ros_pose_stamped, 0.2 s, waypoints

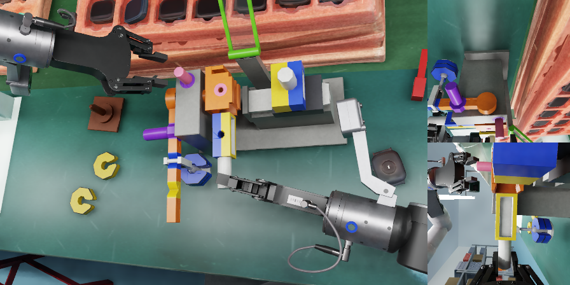R 222 -12 137, 21 98 0, 3 -1 -100, 18. L 362 79 209, 5 -64 -77, 100 7 1, 31. Camera 149 -197 696, 21 34 -92, 8 -94 -34
right_pose: {position: {x: 0.2216, y: -0.0122, z: 0.1367}, orientation: {x: -0.704, y: 0.063, z: -0.087, w: 0.702}}
right_gripper: {position: 0.0178}
left_pose: {position: {x: 0.3624, y: 0.0791, z: 0.2087}, orientation: {x: 0.642, y: 0.687, z: -0.228, w: 0.252}}
left_gripper: {position: 0.0306}

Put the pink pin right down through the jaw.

right_pose: {position: {x: 0.2264, y: -0.0128, z: 0.1357}, orientation: {x: -0.704, y: 0.063, z: -0.088, w: 0.701}}
right_gripper: {position: 0.0000}
left_pose: {position: {x: 0.3622, y: 0.0792, z: 0.2087}, orientation: {x: 0.642, y: 0.687, z: -0.228, w: 0.252}}
left_gripper: {position: 0.0298}
